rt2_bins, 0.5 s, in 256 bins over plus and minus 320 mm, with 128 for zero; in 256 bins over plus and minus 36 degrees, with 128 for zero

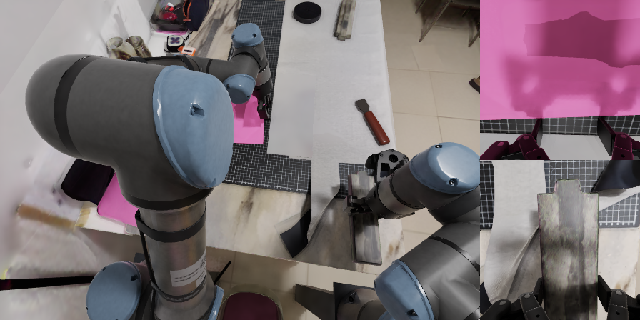R 249 -250 94, -1 0 -100, 0 -100 0, 66. L 606 25 10, 0 -21 -98, 100 3 -1, 70. Camera 77 6 742, 40 11 -91, 14 -99 -6

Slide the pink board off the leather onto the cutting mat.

0 128 128 128 128 128 128 182 129 128 128 128 128 128 52
